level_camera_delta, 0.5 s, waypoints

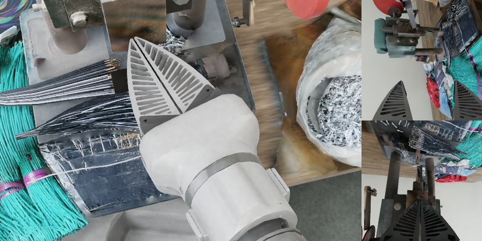R -34 589 259, -43 36 83, -89 0 -46, 0. L -260 577 94, 9 35 93, -4 94 -34, 119. Camera 803, 1 95 30, 100 -1 0

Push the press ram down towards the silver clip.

R508473488500501500514
